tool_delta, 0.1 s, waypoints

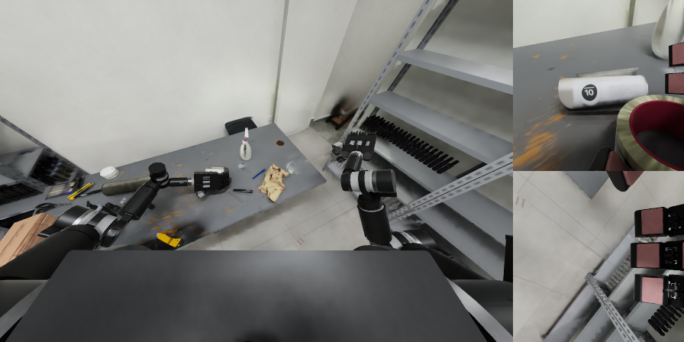R 484 545 513, -15 63 76, 99 4 16, 40, tips -23 92 160, -33 131 159, -39 153 137, -35 171 109. L -279 819 546, 26 96 -2, -62 15 -77, 85, tips -34 -94 159, 17 -194 196, -11 -205 164, -10 -223 134. Base. Camera 867, 1 79 61, 100 -1 0

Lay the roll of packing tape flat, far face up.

R501499500500501500499t500500499i500499499m500500500r500499500 L498500500500500500499t500500500i501500500m501500500r500500500 B500500500
